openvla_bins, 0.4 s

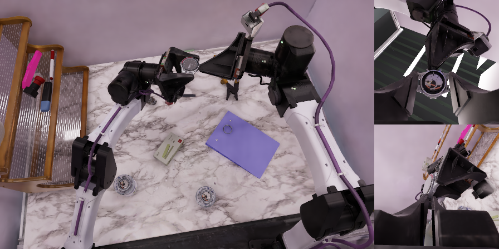R 44 -139 597, -96 -25 12, 14 -5 99, 5. L 12 -134 611, 95 15 -29, 26 -88 41, 50. Camera 891, -1 -39 -92

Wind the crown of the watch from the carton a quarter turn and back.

128 128 129 110 123 130 0 127 128 128 128 128 128 23
